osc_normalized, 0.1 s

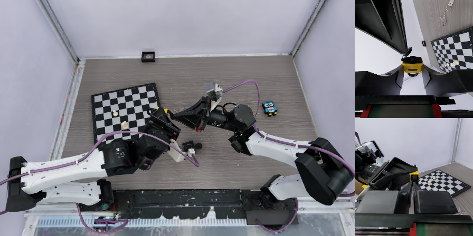R 216 28 286, 18 96 23, 95 -12 -27, 5. L 219 86 279, 85 -36 -39, -26 35 -90, 44. Camera -172 12 953, 49 2 -87, 0 -100 -3

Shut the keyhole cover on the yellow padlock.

[0.005, 0.019, 0.001, 0.001, -0.005, -0.002, 0.89, 0.001, -0.004, 0.010, -0.019, -0.003, -0.002, 1.00]
